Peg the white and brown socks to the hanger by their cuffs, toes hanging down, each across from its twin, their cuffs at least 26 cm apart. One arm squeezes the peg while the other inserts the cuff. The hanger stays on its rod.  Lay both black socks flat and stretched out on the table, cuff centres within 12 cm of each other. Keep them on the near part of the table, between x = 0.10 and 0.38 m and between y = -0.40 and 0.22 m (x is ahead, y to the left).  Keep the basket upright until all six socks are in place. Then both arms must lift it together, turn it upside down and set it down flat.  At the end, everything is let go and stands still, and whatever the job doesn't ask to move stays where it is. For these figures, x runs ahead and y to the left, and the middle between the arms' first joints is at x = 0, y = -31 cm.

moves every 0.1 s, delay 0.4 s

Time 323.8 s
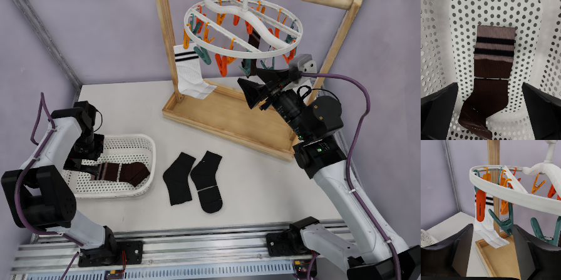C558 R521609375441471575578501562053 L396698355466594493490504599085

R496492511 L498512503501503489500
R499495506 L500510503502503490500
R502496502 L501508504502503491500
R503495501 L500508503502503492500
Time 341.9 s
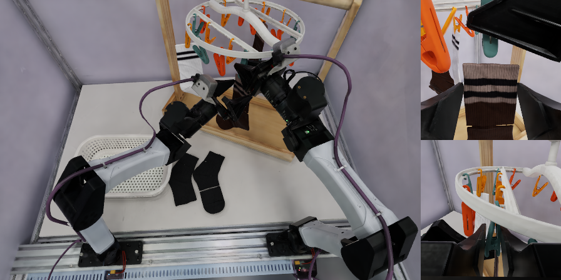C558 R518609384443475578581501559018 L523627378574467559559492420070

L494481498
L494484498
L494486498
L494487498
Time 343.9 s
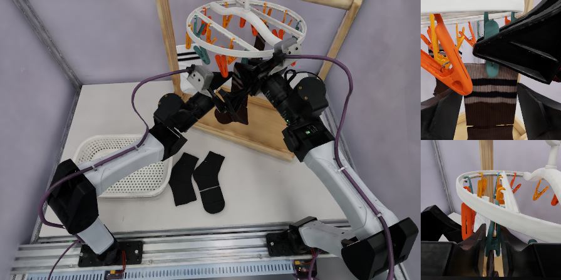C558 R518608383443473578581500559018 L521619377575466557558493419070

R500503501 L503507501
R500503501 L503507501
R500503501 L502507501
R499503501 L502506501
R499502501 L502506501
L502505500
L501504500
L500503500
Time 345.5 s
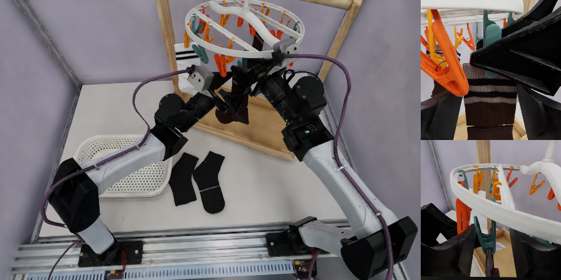C558 R518610384444476579582501558045 L522620378575465557558493419070

R499496498 L500504500
R499496498 L500504500
R499496498 L500504501
R499496498 L500504500
R500496498 L500504500
R500496499 L501504500
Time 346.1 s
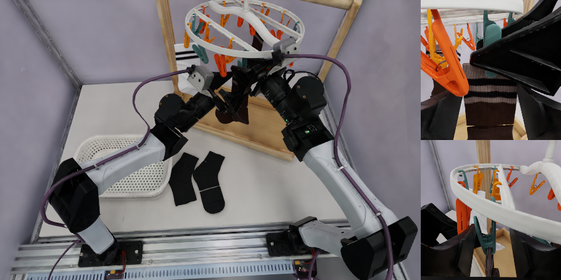C558 R518610384444476579582501558045 L522620378575465557558493419070

R500496499 L500503500
R500497499
R501497499
R501498500
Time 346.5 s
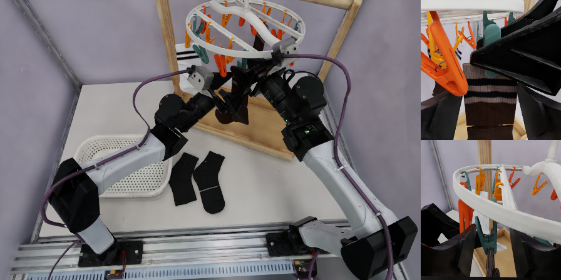C558 R518610384444476579581501558045 L522620378574465557558493419070

R501498500
hold
hold
hold
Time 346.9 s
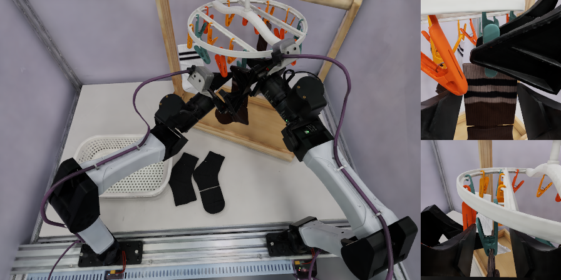C558 R518609384443475579581501559045 L522620378575465557558493419070

hold
hold
hold
hold
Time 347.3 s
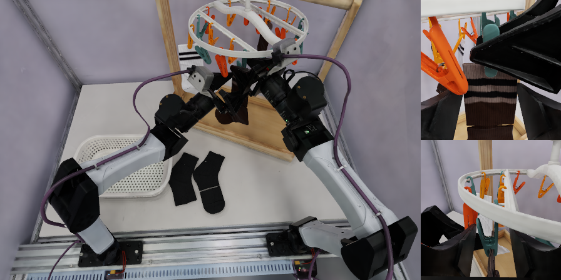C558 R518609384443475579581501559045 L522621378575466557558493419070

hold
hold
hold
R503501496 L500500500500500500516
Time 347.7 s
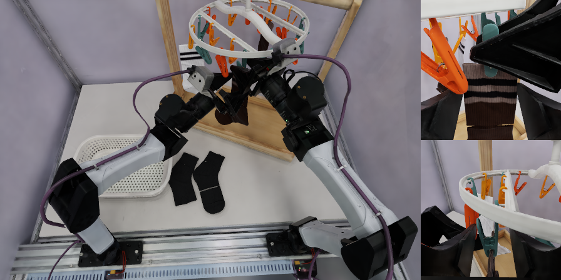C558 R518609384443475579581501559045 L522621378575466557558493419070

R506502491 L500500500500500500516
R512504483 L500500500500500500513
R518510476499501500500 L500494500
R521515472 L494494496
R522519472496502499500 L489497492
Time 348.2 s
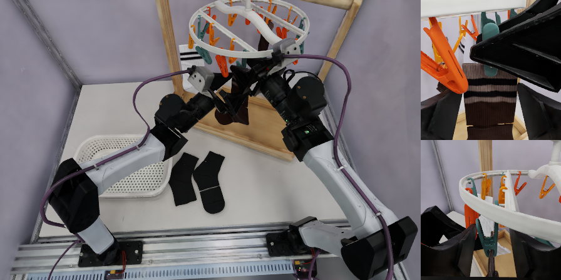C558 R518609383444474578581500559045 L522622378575467557559492419078

R517525476493502499500 L478503485
R512531480489502499500 L470502479503500497500
R499546487480502496500 L463498479503501498500
R489558492473503494500 L460495481504502499500
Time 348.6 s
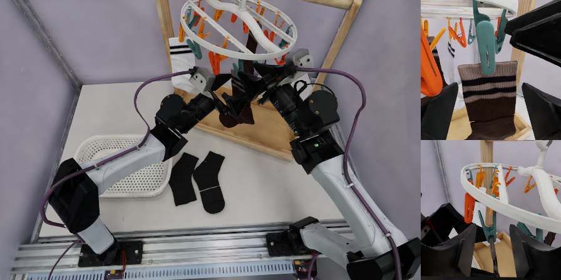C558 R523607375444469577581498558045 L522624378576470558559492419085

R483568493468504491500 L460495485503504503500
R484572490467506488500 L463501488501507508500
R495558496473508489500 L477502492500507508500
R500554494475509487500 L478511494497509514500
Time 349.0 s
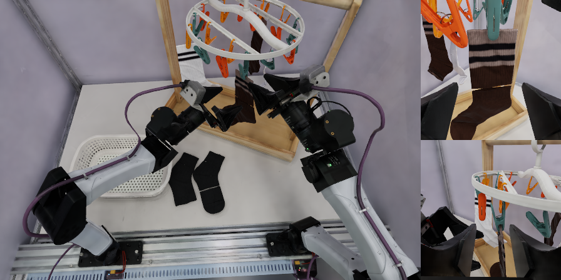C558 R527607366445467577582498557045 L515631373576474559559491420085

R501550492476509486500 L478520495494510519500
R495550488475508485500 L470525497492512524500
R492553487473507484500 L465519497493512525500
R491556492472508483500 L466513494494514525500
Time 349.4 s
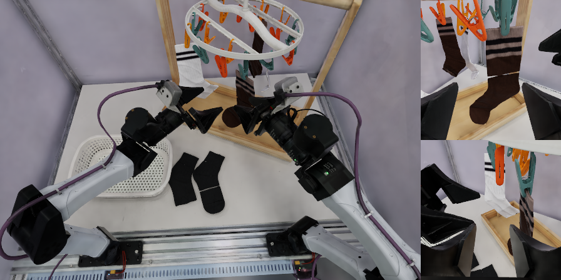C558 R519623361443492581581505558045 L501628369578475558558494419085

R490558495471509484500 L467515491494516526500
R487557495471510485500 L466520491493517527500
R485554495472510487500 L465523490492517527500
R484551494474511487500 L465528491490517527500
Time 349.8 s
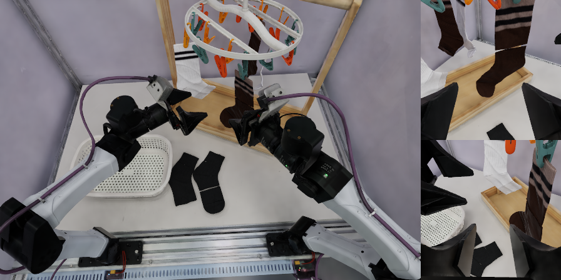C558 R516633356444512582583504555045 L491634371584497554554497416085

R485548492476512488500 L465533491488517527500
R485545492478513487500 L463536490488516527500
R484543493479514487500 L462535489488516527500
R483542496479514487500 L462534487489516526500
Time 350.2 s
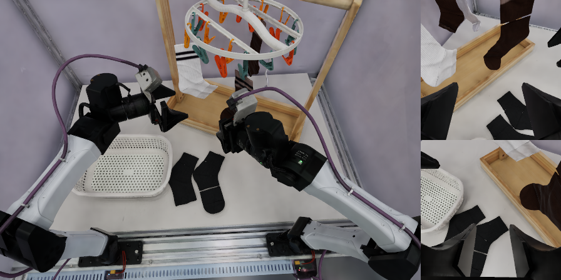C558 R507649355451539578585504552045 L480635371586519546547504412085

R483541498480515488500 L462532487489515525500
R492532498484513490500 L471527487491512519500
R493532499484513491500 L470526489493510518500
R491532501484513491500 L470525493495509517500
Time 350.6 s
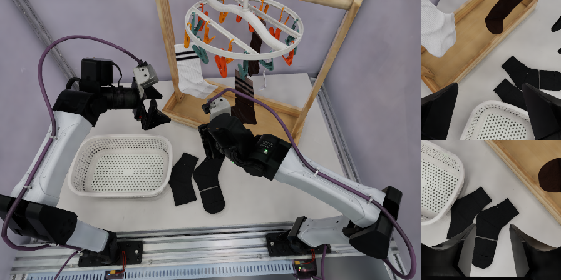C558 R498661354461558571589503546045 L468642372582545536538505407085

R489529503485513492500 L471521498497508516500
R487537502483513491500 L469523502499507516500
R490542499482513490500 L469524503500507517500
R490540497482513491500 L470523504501506516500
